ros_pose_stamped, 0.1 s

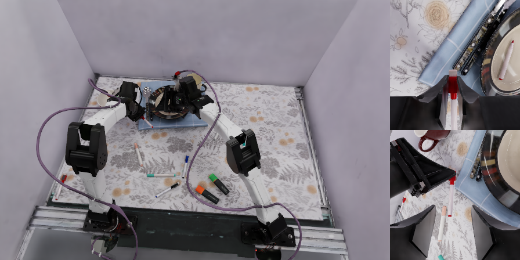R 469 156 136, 34 81 -48, 44 -59 -68, 48. L 472 269 66, 53 14 -84, 71 -62 34, 11. Camera -132 -20 943, 53 2 -85, 7 -100 1
right_pose: {position: {x: 0.4692, y: 0.1562, z: 0.1357}, orientation: {x: -0.852, y: -0.124, z: -0.261, w: 0.437}}
right_gripper: {position: 0.0483}
left_pose: {position: {x: 0.4722, y: 0.2686, z: 0.0655}, orientation: {x: 0.857, y: 0.430, z: 0.278, w: 0.057}}
left_gripper: {position: 0.0110}

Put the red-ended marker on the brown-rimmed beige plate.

right_pose: {position: {x: 0.4665, y: 0.1770, z: 0.1249}, orientation: {x: -0.850, y: -0.125, z: -0.264, w: 0.439}}
right_gripper: {position: 0.0489}
left_pose: {position: {x: 0.4868, y: 0.2612, z: 0.0912}, orientation: {x: 0.824, y: 0.471, z: 0.303, w: 0.080}}
left_gripper: {position: 0.0000}
